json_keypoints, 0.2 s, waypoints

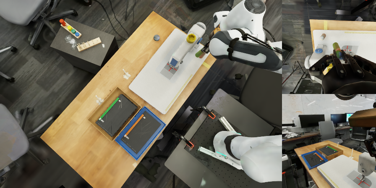R 445 -307 242, 9 -3 -100, -7 100 -3, 25. Camera 454 226 1007, 12 -14 -98, -76 -65 0
{"arm": {"points": [434.3, -303.8, 361.9, 446.2, -329.3, 243.2, 443.1, -284.7, 241.7]}}

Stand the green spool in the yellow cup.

{"arm": {"points": [426.3, -296.4, 437.1, 447.1, -318.7, 320.6, 446.2, -298.8, 318.3]}}
